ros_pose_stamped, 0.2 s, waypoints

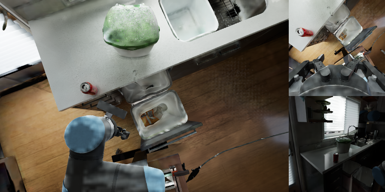R 348 1 302, -3 -1 -100, -62 -79 2, 85. Camera 360 -129 919, 12 -3 -99, -25 -97 0
pose: {position: {x: 0.3478, y: 0.0011, z: 0.3017}, orientation: {x: 0.945, y: -0.327, z: -0.012, w: 0.009}}
gripper: {position: 0.0850}

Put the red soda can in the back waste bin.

pose: {position: {x: 0.4497, y: 0.0302, z: 0.2726}, orientation: {x: 0.979, y: -0.201, z: -0.041, w: 0.004}}
